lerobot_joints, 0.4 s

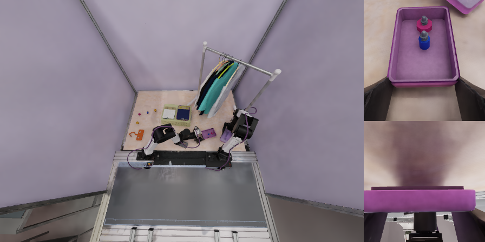R joints -27 104 63 -68 0 2, 176 -392 39, -31 17 -94, -49 -87 1, 79. L joints -65 126 47 70 11 1, 185 -172 26, 23 -96 -16, -97 -23 1, 78. Camera -164 -15 962, 47 3 -88, 1 -100 -3
{"right_j1.pos": -27.1, "right_j2.pos": 104.5, "right_j3.pos": 62.9, "right_j4.pos": -68.3, "right_j5.pos": -0.2, "right_j6.pos": 2.3, "right_grip.pos": 86, "left_j1.pos": -65.2, "left_j2.pos": 126.1, "left_j3.pos": 46.6, "left_j4.pos": 70.1, "left_j5.pos": 11.3, "left_j6.pos": 1.4, "left_grip.pos": 85}

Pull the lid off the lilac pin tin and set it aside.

{"right_j1.pos": -27.1, "right_j2.pos": 104.3, "right_j3.pos": 60.0, "right_j4.pos": -62.5, "right_j5.pos": -0.9, "right_j6.pos": 2.1, "right_grip.pos": 65, "left_j1.pos": -66.8, "left_j2.pos": 124.7, "left_j3.pos": 44.5, "left_j4.pos": 69.1, "left_j5.pos": 9.9, "left_j6.pos": 1.5, "left_grip.pos": 66}
